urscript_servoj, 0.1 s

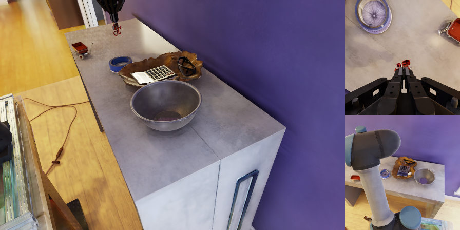R joints -150 -57 86 -118 -90 -186, 516 448 159, -1 -1 -100, -59 81 0, 3. Camera 223 -538 440, 37 67 -64, 85 -52 -6
servoj([-2.6236, -1.0033, 1.5046, -2.0629, -1.5697, -3.2521])
rq_move(246)

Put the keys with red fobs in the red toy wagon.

servoj([-2.5056, -1.0578, 1.5972, -2.1098, -1.5678, -3.3072])
rq_move(255)
